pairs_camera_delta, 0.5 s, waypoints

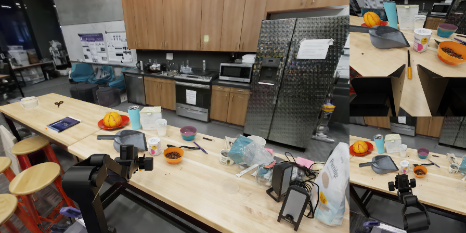R -192 231 893, 5 5 100, 100 -1 -5, 25. Camera 660, -3 -91 -42

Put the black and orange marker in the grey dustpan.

position x=+2 y=+48 z=+54 rotation rx=+0.4 ry=-1.8 rz=-0.5 grip=+3
